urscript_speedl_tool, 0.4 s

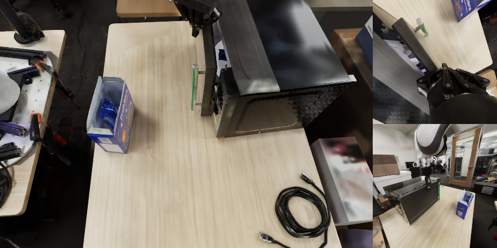R 26 474 530, -4 100 -1, -86 -3 50, 0. Camera 705, 0 89 45, 100 0 0

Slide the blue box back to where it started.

speedl(in_tool([-0.003, -0.015, 0.002, 0.01, 0.00, 0.01]), a=5)
rq_move(255)
